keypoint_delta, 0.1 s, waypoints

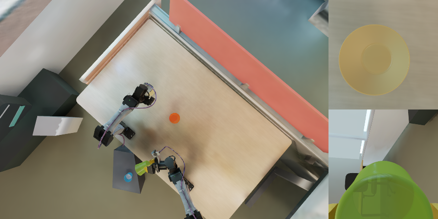R -114 1086 -318, -98 19 -8, 17 97 18, 60. L -127 1160 170, 29 90 33, 80 -4 -60, 92. Camera 1300, 0 100 5, 100 0 0

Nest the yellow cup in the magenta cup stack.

R473520469512538448519523464 L496509500495506498487499502
